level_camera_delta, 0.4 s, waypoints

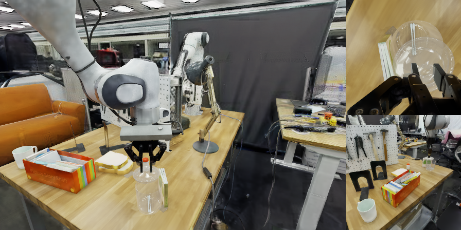R -85 345 492, -1 100 -3, -100 -1 -8, 26. Camera 486, 0 30 95, 100 -1 0

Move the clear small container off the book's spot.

R506500504504498499474
